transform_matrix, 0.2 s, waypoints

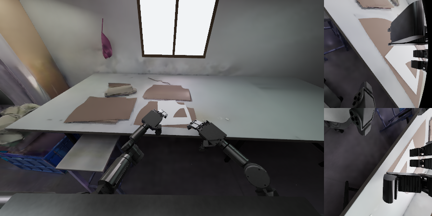R 463 -238 106, 25 12 -96, -96 -6 -26, 124, tips -60 -28 152, -102 -169 146, -78 -190 142, -6 -90 64. L 588 25 89, 16 -8 -98, 97 -15 17, 129, tips -62 47 147, -94 191 126, -73 218 120, -11 105 33. Base. Camera 52 -1 666, 79 0 -61, 1 -100 1
right matrix: 0.088 -0.964 0.252 0.463 -0.991 -0.059 0.120 -0.238 -0.100 -0.260 -0.960 0.106; gripper: 0.124; thumb: -0.060 -0.028 0.152; index: -0.102 -0.169 0.146; middle: -0.078 -0.190 0.142; ring: -0.006 -0.090 0.064
left matrix: 0.159 0.974 0.162 0.588 0.986 -0.148 -0.077 0.025 -0.051 0.172 -0.984 0.089; gripper: 0.129; thumb: -0.062 0.047 0.147; index: -0.094 0.191 0.126; middle: -0.073 0.218 0.120; ring: -0.011 0.105 0.033
base: 0.000 0.000 0.000

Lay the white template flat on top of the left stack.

right matrix: 0.087 -0.963 0.254 0.463 -0.991 -0.058 0.119 -0.238 -0.100 -0.262 -0.960 0.106; middle: -0.079 -0.190 0.142
left index: -0.095 0.192 0.126; middle: -0.074 0.219 0.119; ring: -0.011 0.105 0.032
base: 0.009 -0.004 0.000
